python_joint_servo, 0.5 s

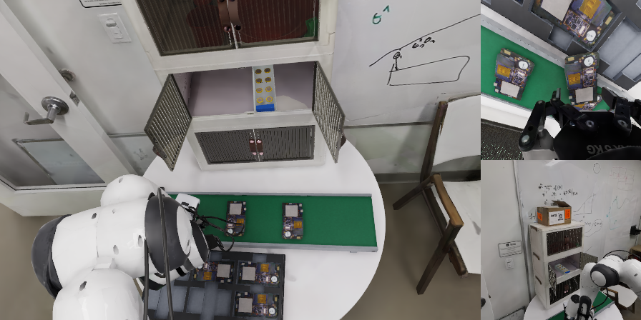R joints 16 55 0 -121 -18 190 1, 523 197 91, 22 10 -97, -55 83 -3, 79. Camera 166 -185 1166, 50 20 -84, 14 -98 -15
arm.servo_j([0.286, 0.957, -0.006, -2.112, -0.321, 3.321, 0.020])
arm.gripper.move(0.079)

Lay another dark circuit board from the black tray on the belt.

arm.servo_j([0.339, 0.997, -0.054, -2.119, -0.363, 3.390, -0.051])
arm.gripper.move(0.083)
